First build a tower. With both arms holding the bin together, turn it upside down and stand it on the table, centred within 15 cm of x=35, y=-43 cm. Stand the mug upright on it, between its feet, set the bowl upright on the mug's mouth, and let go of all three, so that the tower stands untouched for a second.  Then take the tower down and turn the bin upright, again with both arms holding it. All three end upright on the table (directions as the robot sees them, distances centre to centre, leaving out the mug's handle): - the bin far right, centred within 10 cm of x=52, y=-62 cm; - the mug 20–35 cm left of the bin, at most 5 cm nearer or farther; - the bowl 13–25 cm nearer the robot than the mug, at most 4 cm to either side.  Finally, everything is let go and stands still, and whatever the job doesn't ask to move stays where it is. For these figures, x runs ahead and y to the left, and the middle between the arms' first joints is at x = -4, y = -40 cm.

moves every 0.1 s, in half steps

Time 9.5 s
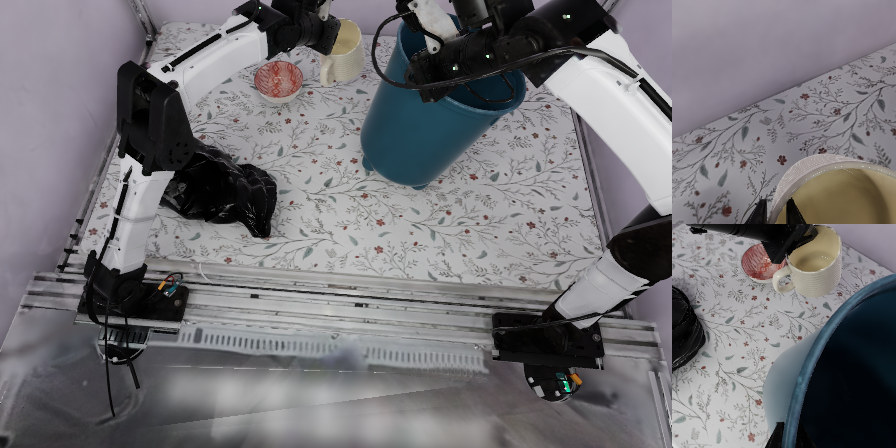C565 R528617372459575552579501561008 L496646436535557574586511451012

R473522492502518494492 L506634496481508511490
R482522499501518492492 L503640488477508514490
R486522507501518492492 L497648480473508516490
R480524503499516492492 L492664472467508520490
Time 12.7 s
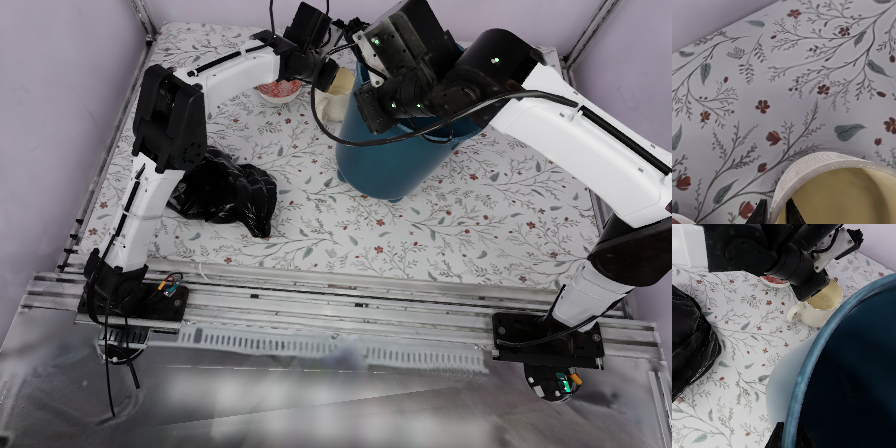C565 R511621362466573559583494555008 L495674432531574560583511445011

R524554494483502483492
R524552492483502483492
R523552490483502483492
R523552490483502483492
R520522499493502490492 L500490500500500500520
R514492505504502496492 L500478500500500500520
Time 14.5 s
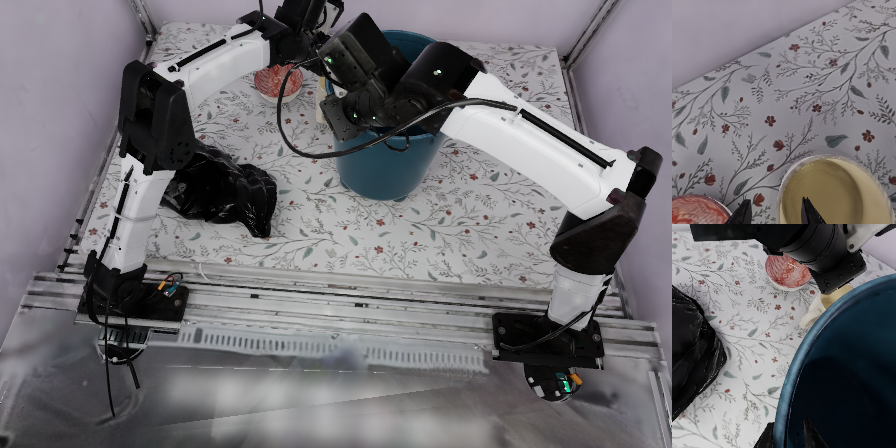C565 R499627364468573560583490555020 L494659431533570563583510445029

R463406520529504520506 L476472473492500507500
R471402516529502520512 L476472473492500507500
R479404511527502518509 L478464475492500505500
R486392507525500518512 L485472483
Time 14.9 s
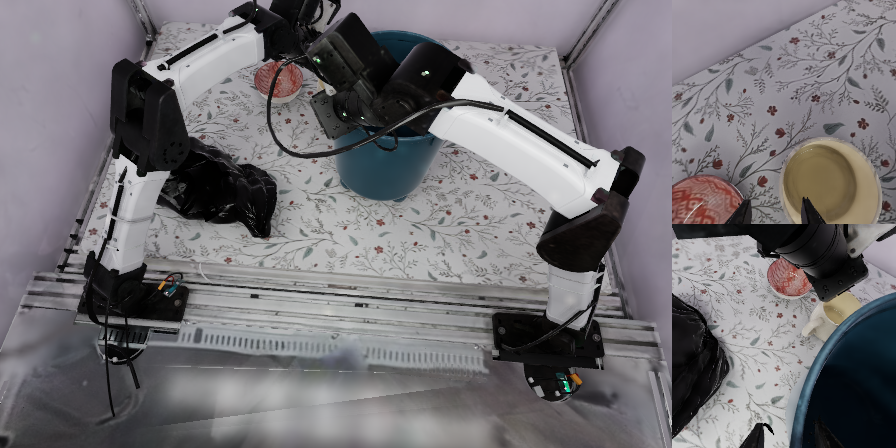C565 R496626365468571562583490554034 L491656427532573560582510444029

R492380505525500518507 L489480491
R506372500523500517500 L494484496
R518370493521500513500 L496482500
R525382484517500509500 L496480502
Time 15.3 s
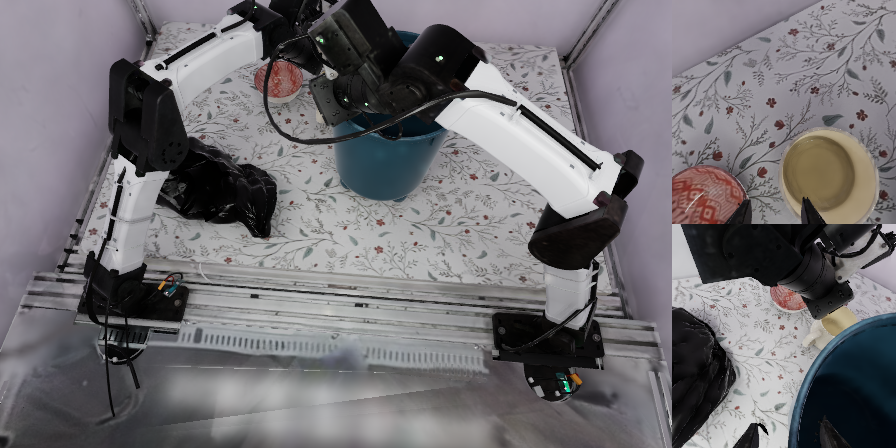C565 R496618365465568564584492554039 L491656426531575559582510444029

R531396480512500505500 L498478504
R538422473506500502500 L498480504
R538438473504500500500 L498482504
R532448474504498500500 L498492502
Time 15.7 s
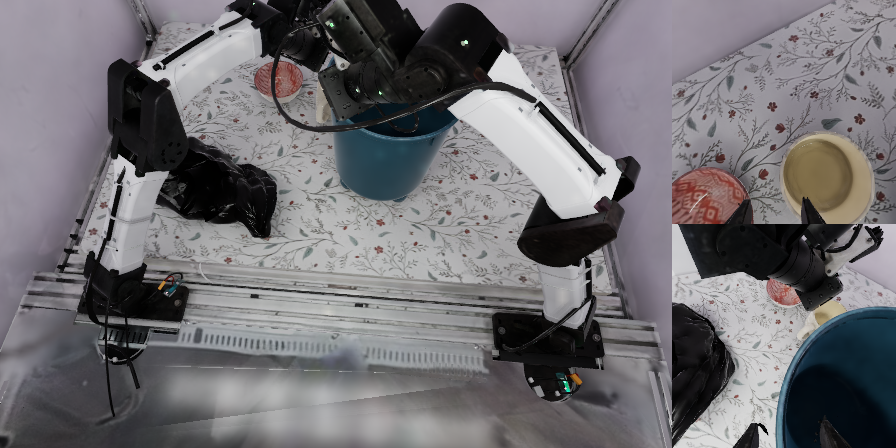C565 R500613362468571562584491553039 L491654426531574560582510444029

R525448476506498504500
R515448481508496507500
R513450483508496507500
R513450483509496509500
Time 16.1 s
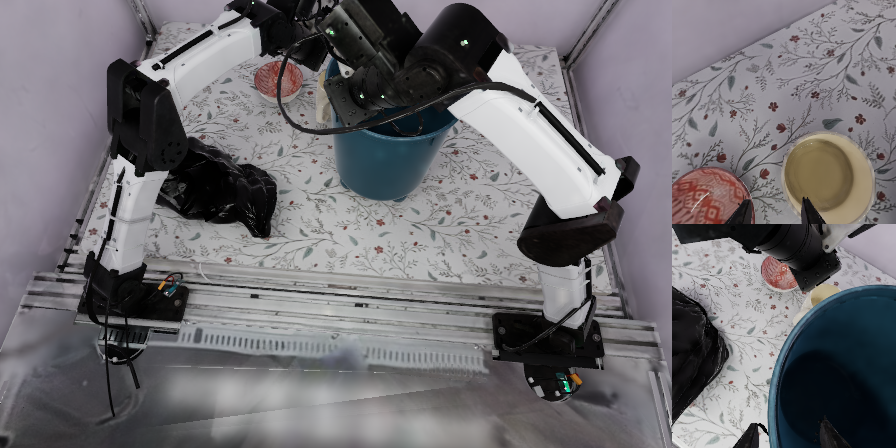C565 R502616361472575559584490553039 L491654426531574560582510444029

R515442481509496511500
R515440479509496511500
R511426481513494515500
R509420483515494515500
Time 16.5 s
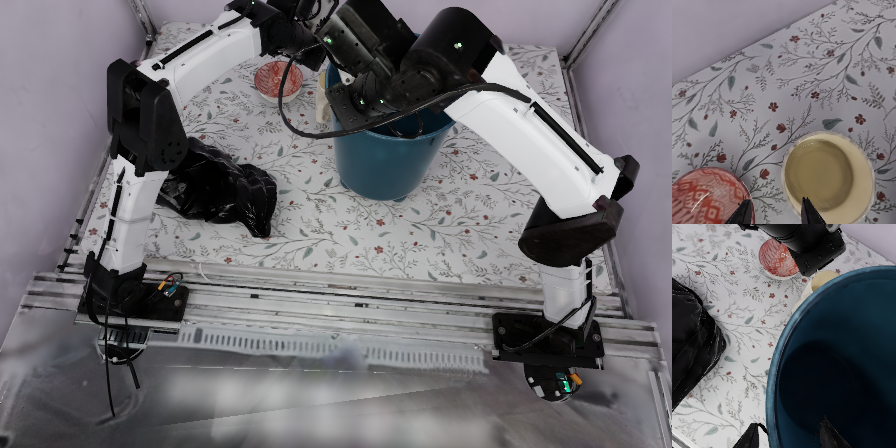C565 R503619359474578557584490553039 L491654426531574560582510444029

R509420487515494517500
R507418490517494517500
R505416490517494519500
R505416490517494519500
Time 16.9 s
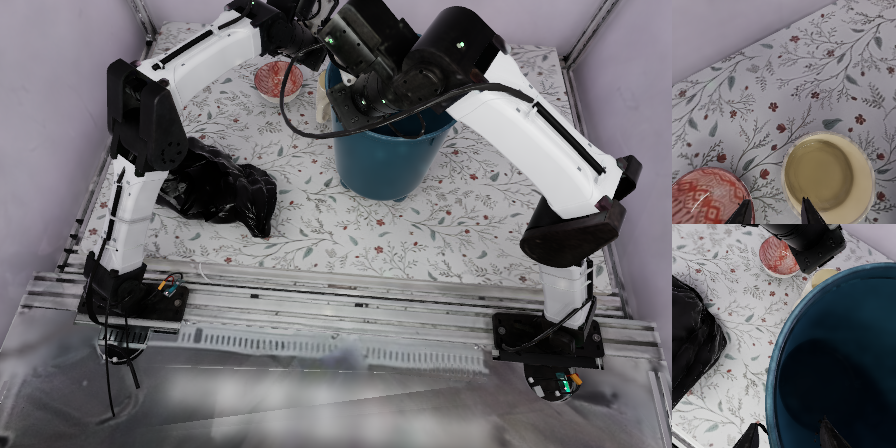C565 R504617359473578557584490553039 L491654426531574560582510444029

R505420492517496517500
R502436496515496513500
R494462502511496509500
R490486507506498504500
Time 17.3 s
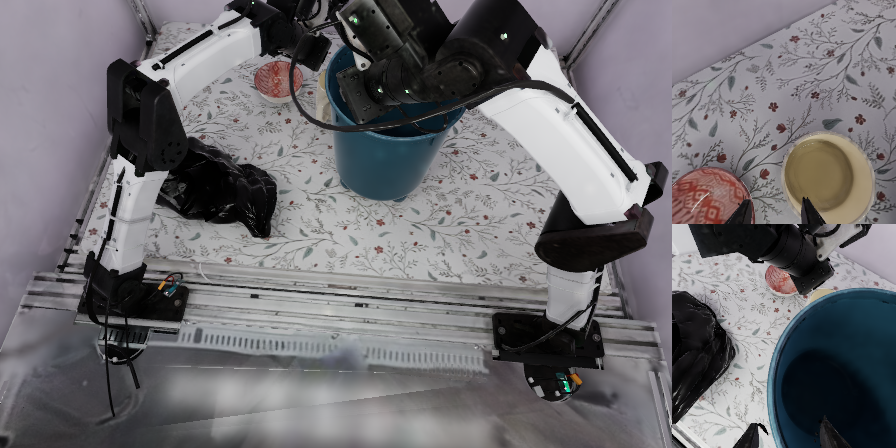C565 R505608357467573560584493554039 L491654426531574560582510444029

R492500507
R496504504
R496504504
R496506504
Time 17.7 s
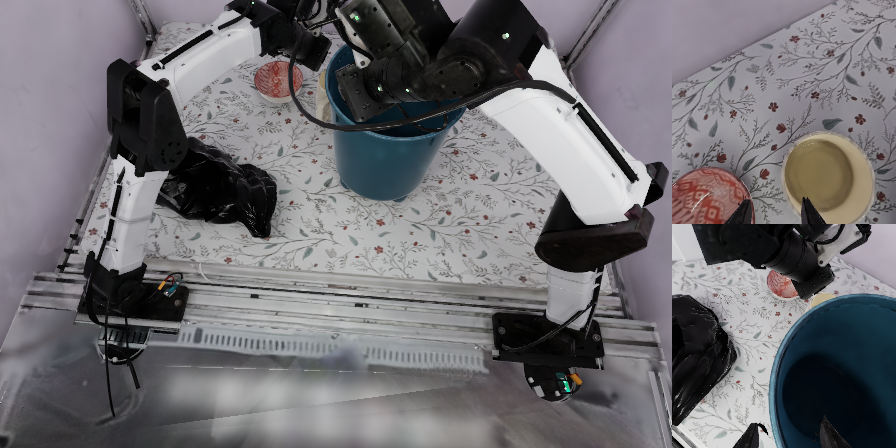C565 R505607358466571561584493555039 L491654426531574560582510444029

R498508504
R498514504
R498518504
R498518504
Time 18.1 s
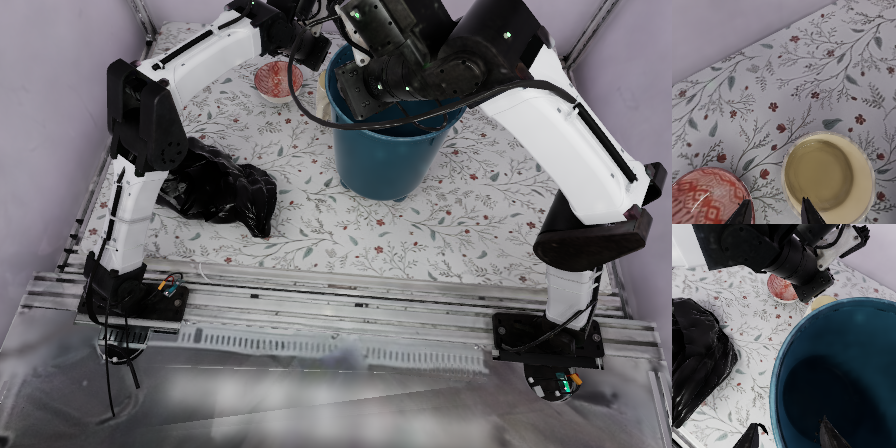C565 R504607358466571561584493554039 L491654426531574560582510444029

R500512502
R504504498
R506500498
R504500498
R504500498
R504500498
R504500498
R520496495502494498500 L500496502510510501500
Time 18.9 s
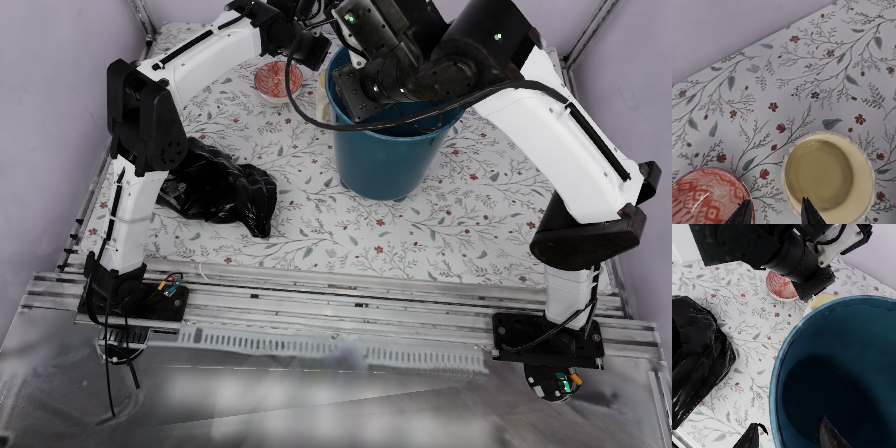C565 R504609358467572561584492554039 L491654426531574560582510444029

R536494492504488498500 L500492502520522503500
R555488486510480501500 L500488502534540506500
R561464484517474511500 L502480502546552505500
R569452488525468520500 L506472506560564504500
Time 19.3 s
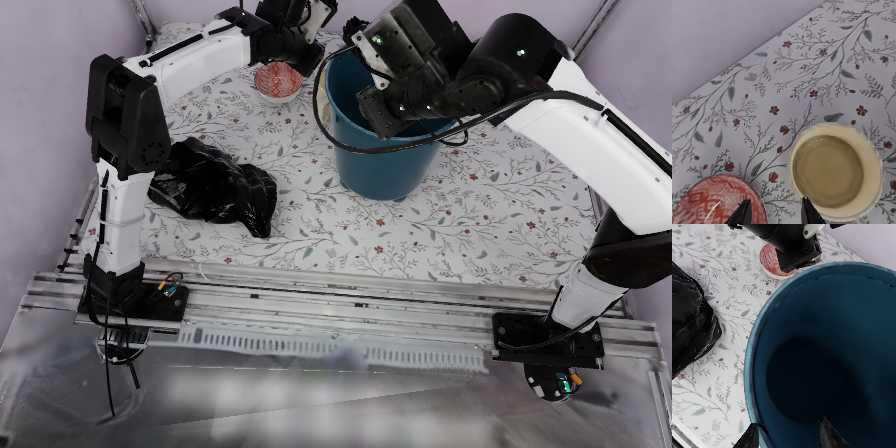C565 R513614355470575558579486559039 L489654425536570562575517436029

R567450490530462526500 L512468505570570501500
R567466488536458526500 L518466501576572501500
R563474488540454525500 L522462497580574499500
R559480486544452525500 L523460488582574499500
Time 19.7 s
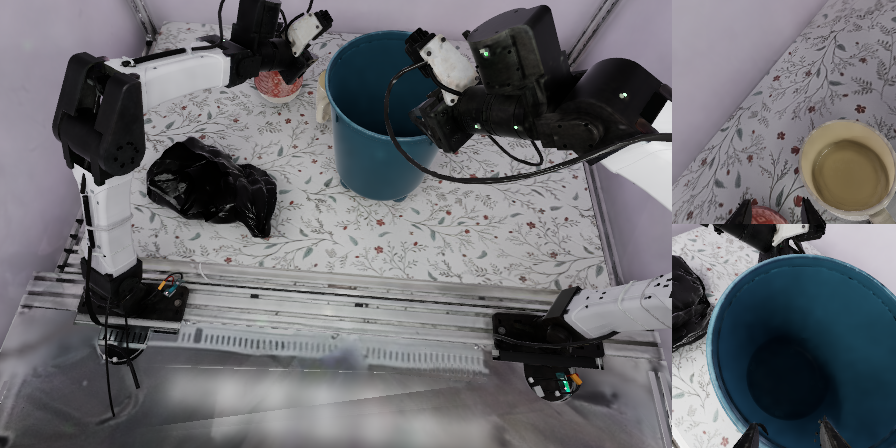C565 R532612351456565562571483568039 L487653425557550565550541424029

R557480488548452527500 L523458480584574499500
R554484491554452527509 L522458471588572498511
R550488493558452524509 L522460461588570498511
R542494499562452522514 L523464450590568498516
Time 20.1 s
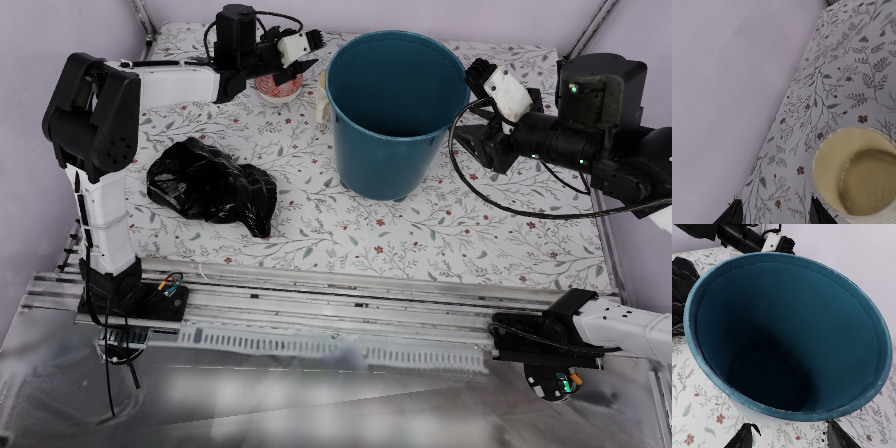C565 R546616350444551565564477573047 L488650424574531560531564429040

R536498504563452520509 L522470444590568500510
R529508514567452518513 L522482438590566500515
R525512518569452514508 L522500434588564502510
R516518523571450509513 L519526429584560505516
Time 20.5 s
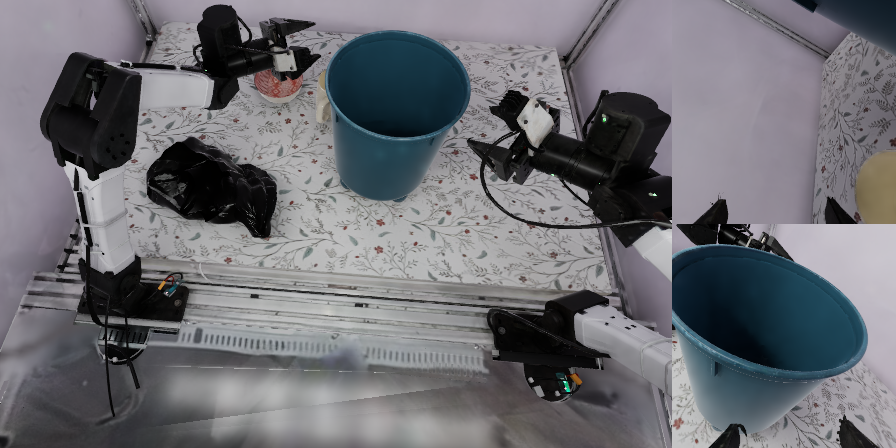C565 R558626354432530567557463573064 L490639418591503541514591462060

R510520525575448507509 L517546427581558507510
R500526528574446503514 L515550423580556505515
R494536530574446501509 L513548421580554505510
R488536527574448497513 L509548419582552503516
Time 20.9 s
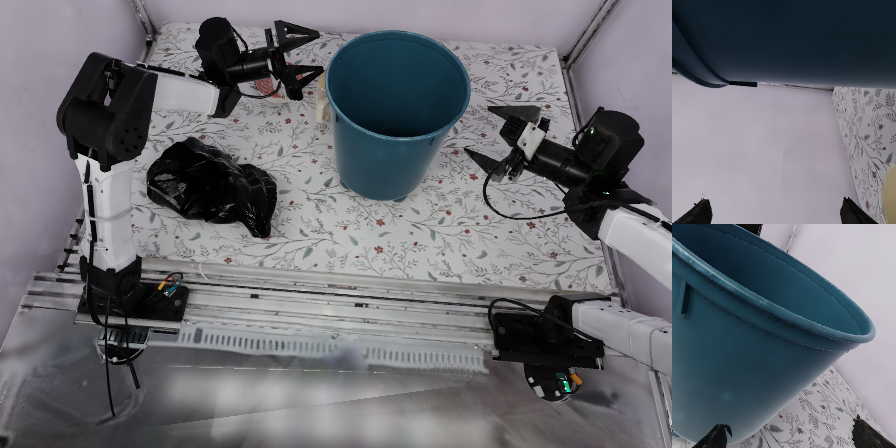C565 R561639362421515560546449573080 L493640409598492517508600498078

R483532523576452497508 L507546419582550501510
R481520515574456495512 L505548418584548499514
R481518513570460495508 L503552420586546496509
R478514507560468496505 L503558420580540495506
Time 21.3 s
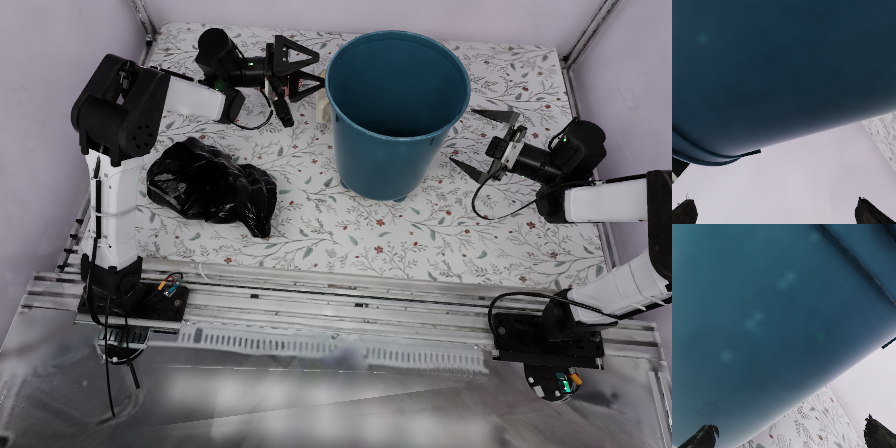C565 R559649368413505549535435568093 L493641399599489493513594531093

R477506512550476497500 L507564421574536495500
R475492514540484497500 L520578441552526497500
R473486514532488498500 L533588460530518500500
R478486505522490499500 L534582474512510501500
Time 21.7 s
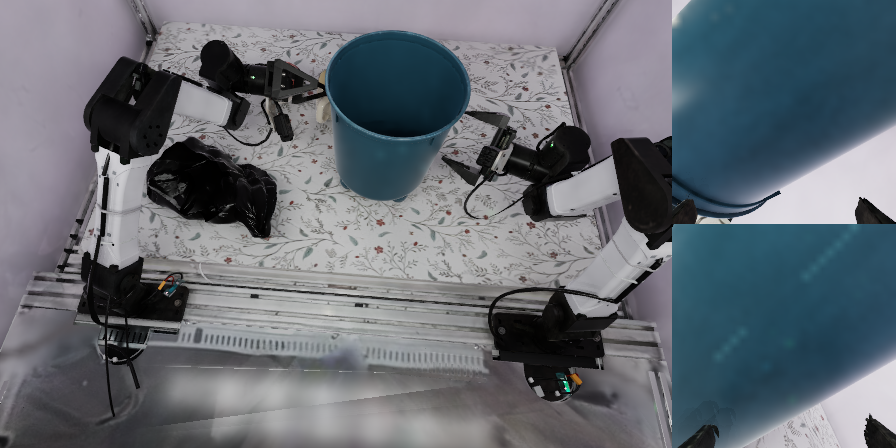C565 R556654371410499544530425559093 L494645391597490476522578559094

R486488503516492499500 L527570484500506504500
R494488502512494499500 L513550491496502504500
R496490502510494499500 L506542498494502504500
R496492502508494499500 L506542498492502505500
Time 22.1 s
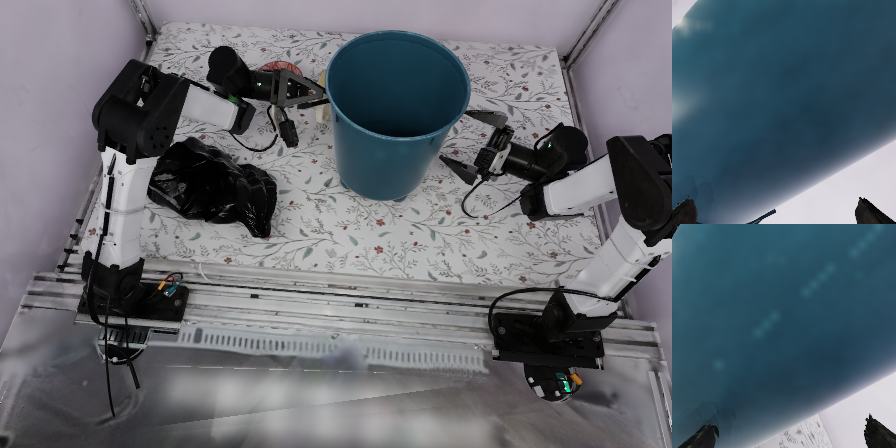C565 R555653371410498543529423557093 L496648390596491474524575561094

R496494502506494500500 L506542498490502505500
R498496500504494500500 L506540498490502505500
R498498498 L506530498492502505500
R498500496 L504514496
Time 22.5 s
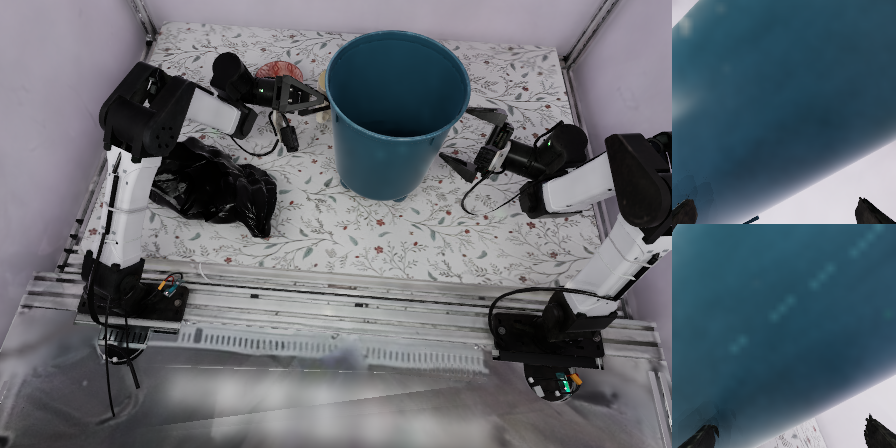C565 R555652372409496541528422555093 L497653390596492474523578559094

L504504496
hold
hold
hold
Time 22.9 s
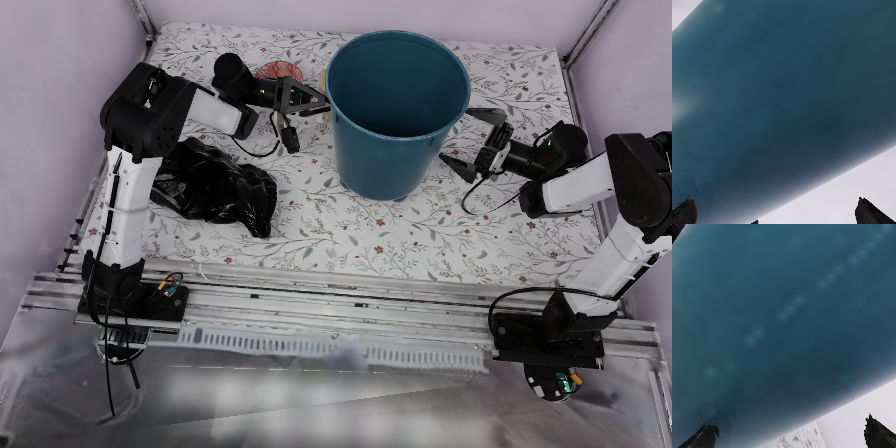C565 R555652371409496540528421555093 L497653389596492474523578558094

hold
hold
hold
hold
